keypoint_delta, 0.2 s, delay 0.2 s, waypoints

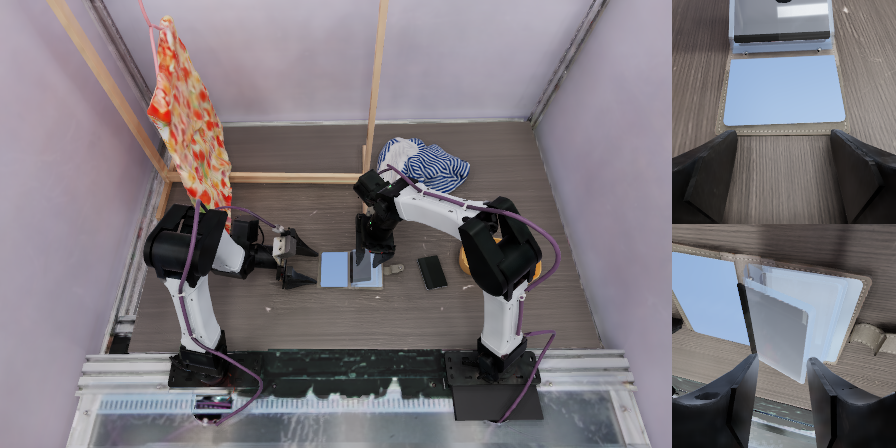R 58 916 421, -25 97 -1, 97 25 -1, 37. L -76 950 420, 98 18 -2, -2 1 -100, 71. Camera 968, -2 87 50, 100 2 0

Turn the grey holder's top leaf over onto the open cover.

R472479500494495504484498503 L500499500500501505500503496
